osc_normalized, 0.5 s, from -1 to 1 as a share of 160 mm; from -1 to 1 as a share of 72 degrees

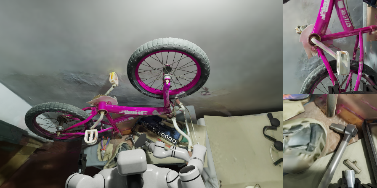R 243 -44 20, 21 26 -94, 79 -61 1, 20. L 159 295 313, 97 2 -26, -26 -1 -97, 50. Camera -19 -33 1398, 45 -1 -89, -5 -100 -1

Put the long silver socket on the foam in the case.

[0.011, -0.094, 0.208, 0.003, 0.005, 0.021, 1.00, 0.000, 0.000, 0.000, 0.000, 0.000, 0.000, -0.61]
